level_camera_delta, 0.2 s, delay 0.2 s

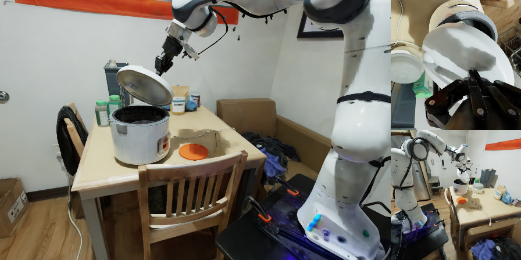R -155 143 841, -45 89 -6, -27 -20 -94, 0. Camera 521, 3 41 91, 100 -6 0

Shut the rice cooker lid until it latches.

R475571418510506474500
